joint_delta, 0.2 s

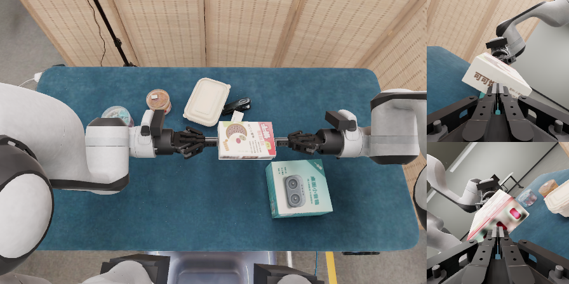R joints -16 22 -7 -132 66 80 -157, 423 -167 198, -6 100 -5, 70 1 -71, 1. L joints 9 13 -5 -148 -90 93 84, 405 30 204, 10 -99 -4, -85 -10 52, 1. Camera 148 10 847, 37 2 -93, 8 -100 1

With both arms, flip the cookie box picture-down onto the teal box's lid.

R493488503489498468487499 L500492497496501481510499
